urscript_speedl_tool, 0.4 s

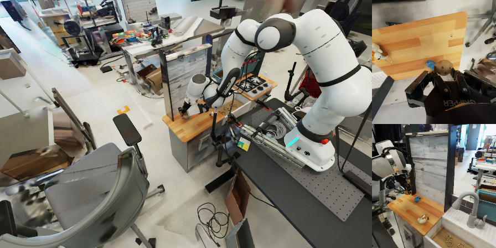R -3 786 778, -20 96 20, -88 -9 -47, 46. Camera 884, 0 75 66, 100 0 0

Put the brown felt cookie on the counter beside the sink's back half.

speedl(in_tool([-0.001, 0.000, -0.003, 0.00, 0.00, 0.00]), a=5)
rq_move(242)
